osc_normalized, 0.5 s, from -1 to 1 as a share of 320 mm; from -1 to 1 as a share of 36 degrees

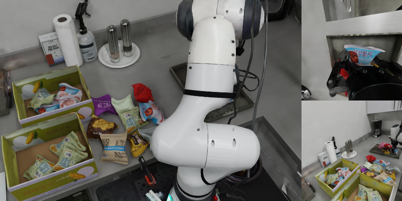R 403 -374 37, -4 -25 -97, 5 97 -25, 88. Camera -301 267 1103, 59 -25 -76, -40 -92 -1

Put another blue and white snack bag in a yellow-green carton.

[0.000, 0.001, 0.000, 0.000, 0.000, 0.000, -1.00]
